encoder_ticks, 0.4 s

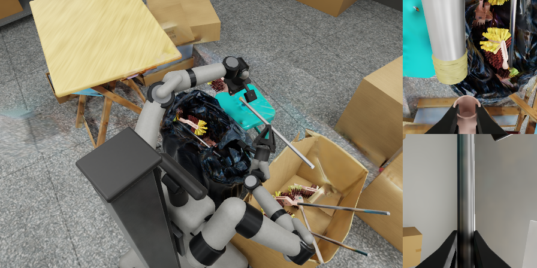R joints -44 44 -74 -125 -68 58 20, 460 7 790, 76 39 52, -60 11 79, 14. L joints -112 33 -93 -64 15 8 -89, 497 242 790, -1 25 -97, -99 16 5, 13. Camera -227 -322 1695, 42 43 -80, 72 -69 0
1550,2551,1211,621,1278,2704,2270,14,778,2422,985,1324,2218,2139,1031,13

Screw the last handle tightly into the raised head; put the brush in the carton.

1610,2507,1268,652,1168,2668,2241,0,778,2422,985,1324,2218,2139,1031,0
